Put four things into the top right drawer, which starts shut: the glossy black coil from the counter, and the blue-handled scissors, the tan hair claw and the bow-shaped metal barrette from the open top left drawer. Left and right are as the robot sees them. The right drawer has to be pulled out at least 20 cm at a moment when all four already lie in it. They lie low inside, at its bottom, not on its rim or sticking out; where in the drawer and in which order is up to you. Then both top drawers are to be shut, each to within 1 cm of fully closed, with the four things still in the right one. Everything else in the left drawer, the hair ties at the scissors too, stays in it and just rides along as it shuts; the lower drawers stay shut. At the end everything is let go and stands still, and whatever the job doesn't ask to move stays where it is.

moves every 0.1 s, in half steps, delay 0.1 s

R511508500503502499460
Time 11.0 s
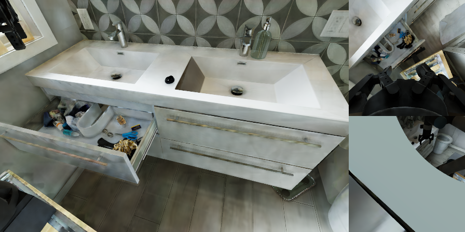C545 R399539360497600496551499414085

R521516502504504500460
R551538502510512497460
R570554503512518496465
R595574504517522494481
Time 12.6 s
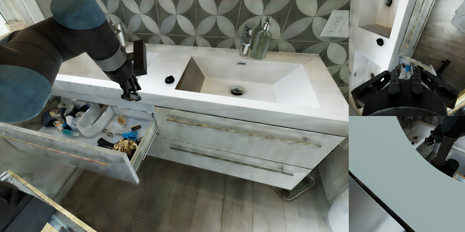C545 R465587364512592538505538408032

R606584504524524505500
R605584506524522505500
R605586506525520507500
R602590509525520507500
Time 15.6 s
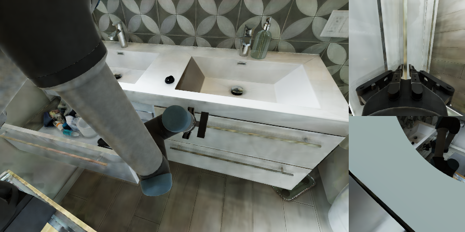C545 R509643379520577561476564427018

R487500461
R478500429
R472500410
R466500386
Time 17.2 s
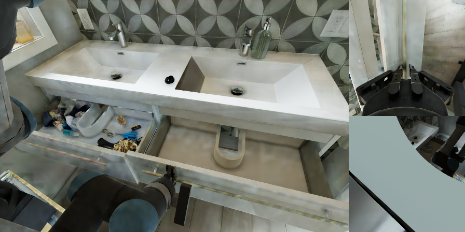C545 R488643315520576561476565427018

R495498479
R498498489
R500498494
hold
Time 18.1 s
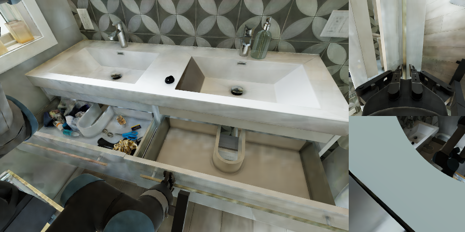C545 R487642310520576561476565427027

R491440484496500500534
R494418517491500501522
R497412546489500502509
R500400577483500504500
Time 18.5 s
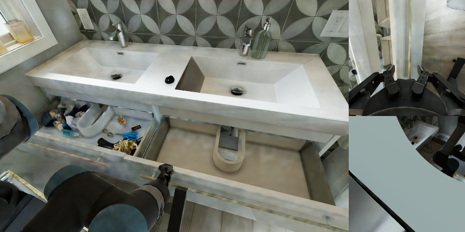C545 R486630310519579559476562425068

R502396584483500506500
R501398599483500506500
R502406606483500506500
R503424617481500505500
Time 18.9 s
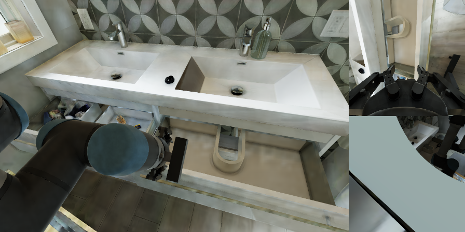C545 R486612326516585550474552419068

R504434624481500505500
R503454632481500505500
R504464636481500504500
R502482640481500504500
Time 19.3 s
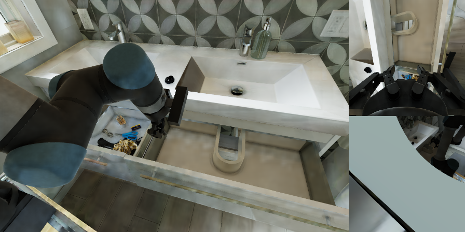C545 R486601349512592538472540413068

R501492642483500506500
R501502642482500508500
R502504640482500508500
R500506639481500505500
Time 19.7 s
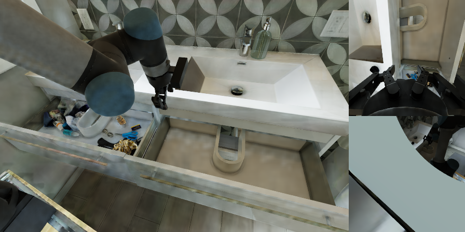C545 R487599374509596527470529409068

R500506639478500507500
R500508639476500508500
R501508637476500508500
R500510624478500507500
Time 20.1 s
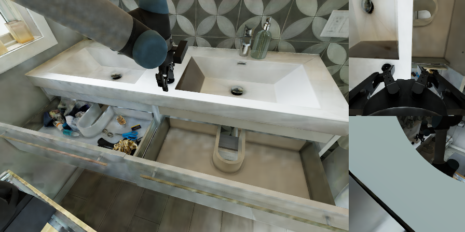C545 R487600399505599513469514406068

R498510611480500507500
R498510578485500507500
R499510553490500505500
R500508523
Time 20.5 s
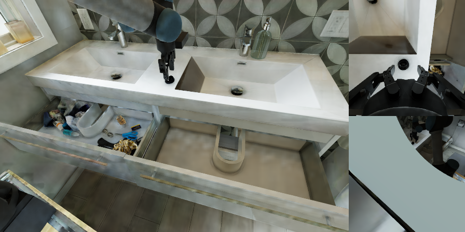C545 R487601417501600501469501405068

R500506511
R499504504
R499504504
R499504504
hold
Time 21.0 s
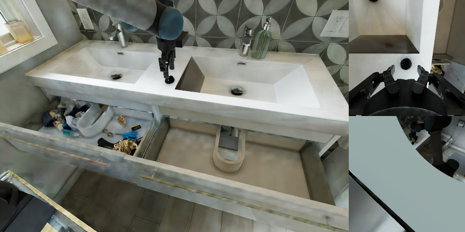C545 R487601420500600500469500405068

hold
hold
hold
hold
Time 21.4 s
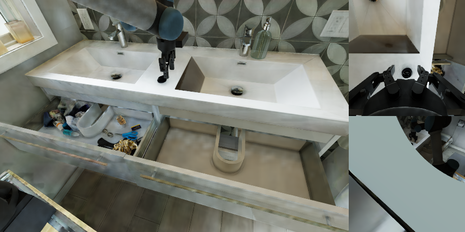C545 R487602420500600500469500405068

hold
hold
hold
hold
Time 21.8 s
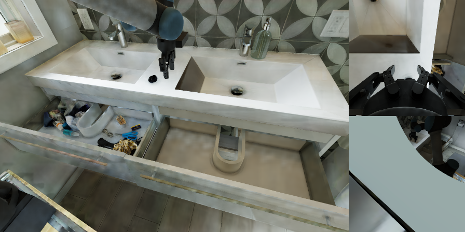C545 R487602420500600500469500405068

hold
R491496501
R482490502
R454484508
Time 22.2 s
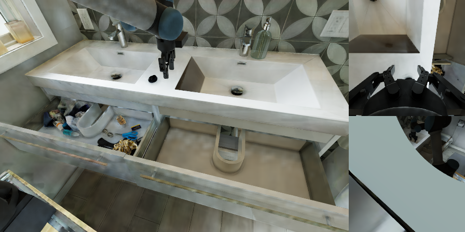C545 R486601420500600500469500405068

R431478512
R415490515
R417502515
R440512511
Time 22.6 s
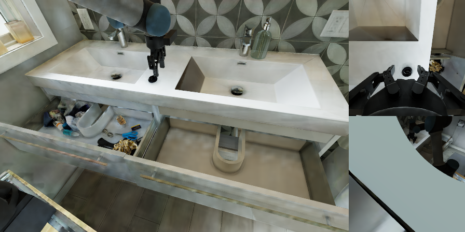C545 R474600422500600500469500405068

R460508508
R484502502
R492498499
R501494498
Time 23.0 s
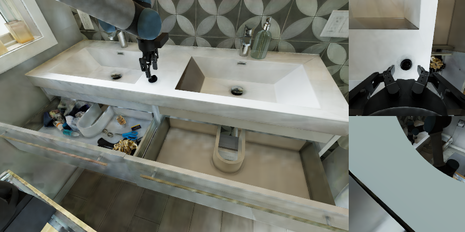C545 R467602424500600500469500405068

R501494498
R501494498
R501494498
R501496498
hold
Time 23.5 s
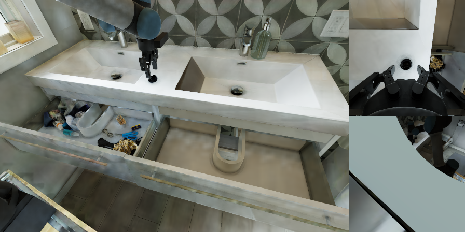C545 R467602424500600500469500405068

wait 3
R499510502
R497522503
R497536503
R497542501
R498538499
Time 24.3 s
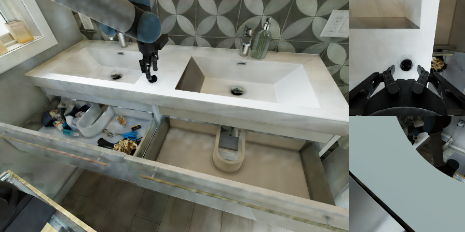C545 R467605424501600501469501405068

R496532499
R496520499
R498514499
R498510499
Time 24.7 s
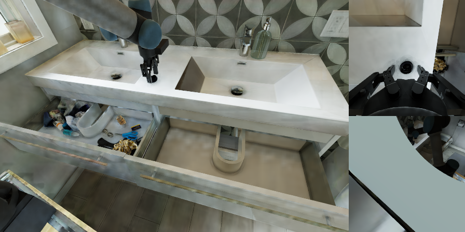C545 R467609424501600501469501405068

R498510499
R498508499
R498508499
R498506499
hold
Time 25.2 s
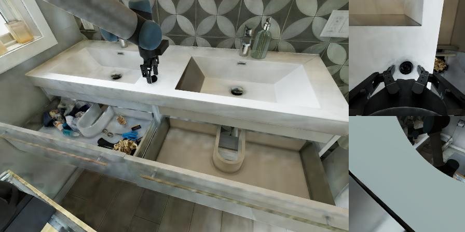C545 R467609424500600500469500405068

hold
hold
hold
R500500500500500500460
R500500500500500500460
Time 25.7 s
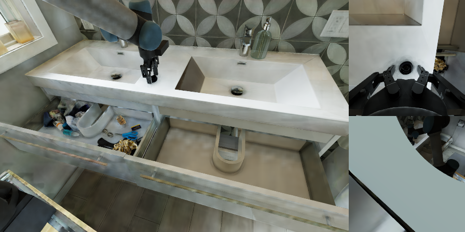C545 R467610424500600500469500405066

R500500500500500500460
R500500500500500500460
R500500500500500500463
R500500500500500500465
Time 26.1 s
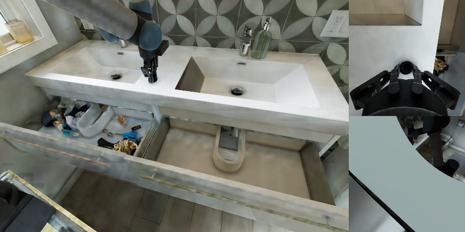C545 R467610424500600500469500405035

R500500500500500500465
R500500500500500500465
R500490500
R500480500
R504458491
R510442485
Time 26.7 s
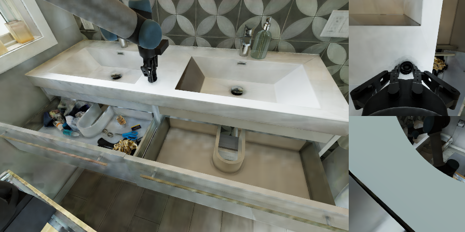C545 R467608423500600500469500405035

R513446482
R513462483
R508478490
R504486495
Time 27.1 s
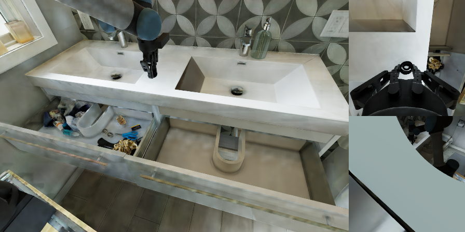C545 R469601421500600500469500405035

R503492499
R503492499
R503494499
hold
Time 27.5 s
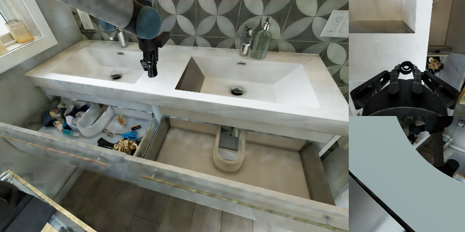C545 R469600420500600500469500405035

hold
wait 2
R507500488
R514500475
R535500441
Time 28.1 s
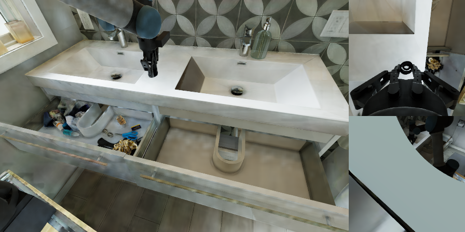C545 R470600419500600500469500405035

R551500417
R568500389
R574500380
R578510374
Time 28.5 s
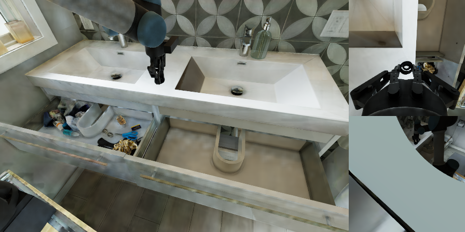C545 R479600403500600500469500405035

R578522375
R570550383
R566570390
R554600409
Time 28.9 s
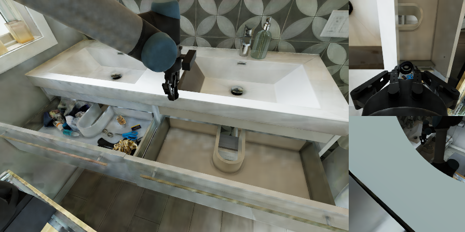C545 R493605380500600500469500405035

R546618425
R531638446
R525646456
R517652466
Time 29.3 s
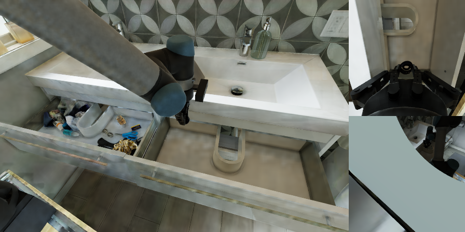C545 R501626367501600500469500405035

R517652468
R517652468
R518650469
R514640475
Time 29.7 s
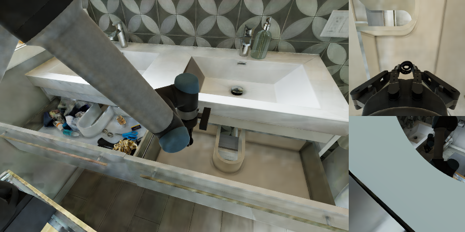C545 R505653361500600500469500405035

R509630482
R503594493
R501566496
R500530500
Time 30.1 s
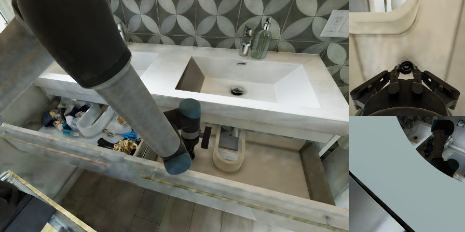C545 R506673358500600500469500405035

R499516502
R499506502
R499506502
R499506502
R499506502
hold
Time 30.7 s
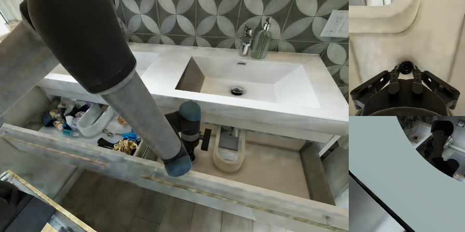C545 R506676358500600500469500405035

hold
hold
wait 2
R500500500500500500526
R500500500500500500526
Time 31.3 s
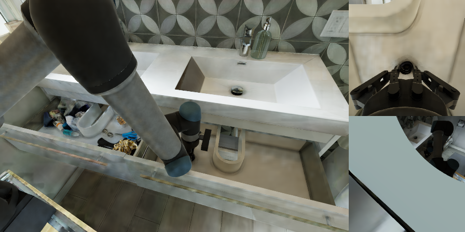C545 R506676358500600500469500405035

R500500500500500500526
R500500500500500500517
R500486500500500500505
R500472500
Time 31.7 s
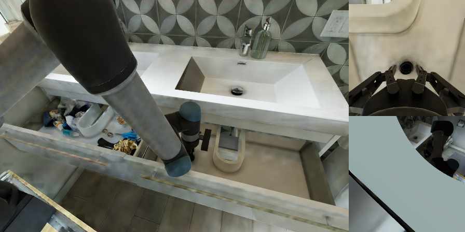C545 R506676358500600500469500405060

R487444506
R475424510500498500500
R444412524500494500500
R421412534500490500500
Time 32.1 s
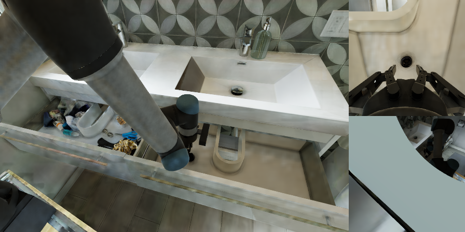C545 R503667359500600500470500405061

R396418544498488499500
R391420544499488497500
R380446546499488497500
R373468548501490498500
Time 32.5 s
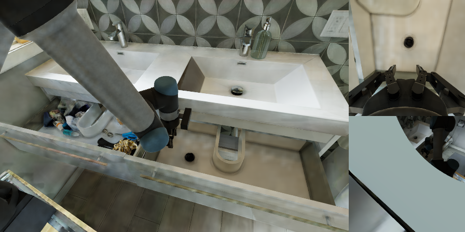C545 R484653367500600499477499403061

R366490547500490500500
R366492547500490500500
R366494547500490500500
R366494547501490498500
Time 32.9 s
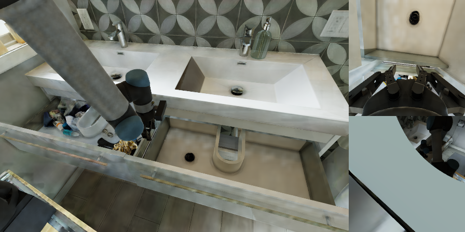C545 R460651376500600499483499401061

R366494547499492497500
R366496547499492497500
R369496546500492500500
R374496544500490500500
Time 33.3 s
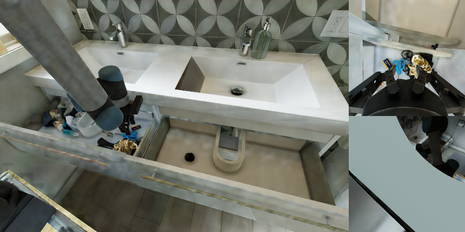C545 R435651384501600499489499401061

R404512538500492500500
R430530533501492498500
R468562526501494498500
R489582524501494498500
